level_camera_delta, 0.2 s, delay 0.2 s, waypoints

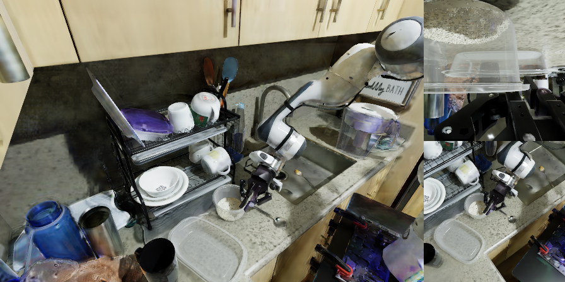R 108 584 506, -59 42 -69, 76 0 -65, 11. Camera 659, -1 52 85, 100 1 0

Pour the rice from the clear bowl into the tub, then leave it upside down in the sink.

R501500500500500500489
